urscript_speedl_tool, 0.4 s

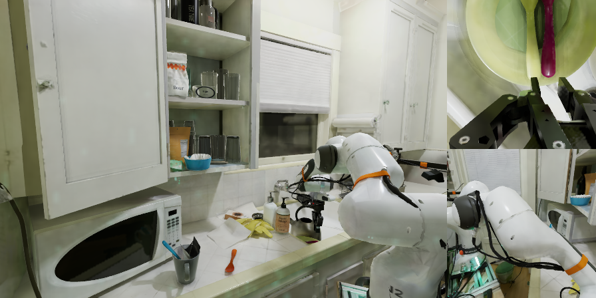R 518 563 1152, -3 99 -12, 13 12 98, 27. Camera 541, 0 10 100, 100 0 0

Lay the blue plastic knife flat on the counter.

speedl(in_tool([0.090, -0.125, -0.156, 0.01, 0.06, -0.71]), a=5)
rq_move(177)
